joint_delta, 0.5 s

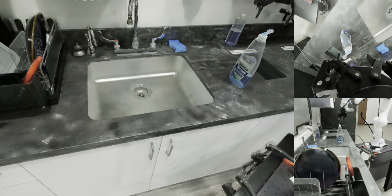R joints -20 -17 3 -129 -13 122 54, 475 -188 295, 11 -25 -96, 91 41 0, 87. Camera 260 517 483, 53 -45 -71, -59 -81 7

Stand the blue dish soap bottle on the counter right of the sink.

done
